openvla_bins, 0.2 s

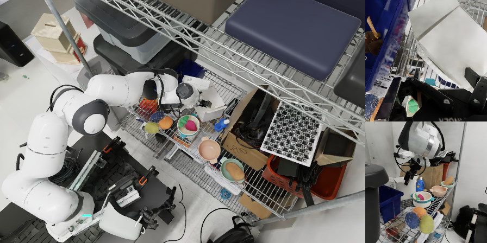R 87 -97 1292, 23 8 97, 93 27 -24, 88. Camera 1251, -2 -45 -89

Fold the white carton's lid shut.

121 128 100 128 128 128 255
